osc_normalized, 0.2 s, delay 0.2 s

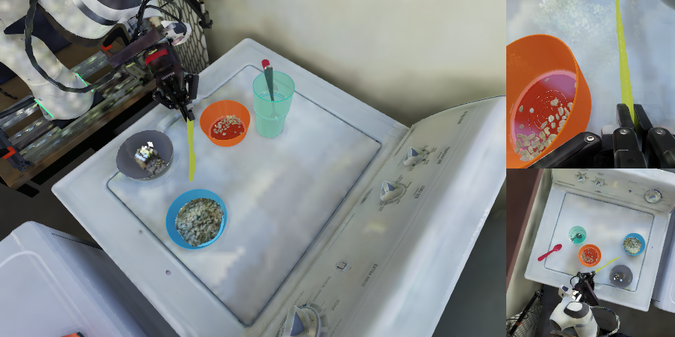R 484 155 39, 75 -27 -60, -61 -64 -47, 7. Camera 868 -42 544, -30 34 -89, 75 66 -1

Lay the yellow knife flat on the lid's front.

[0.000, 0.000, 0.000, 0.000, 0.000, 0.000, 0.46]
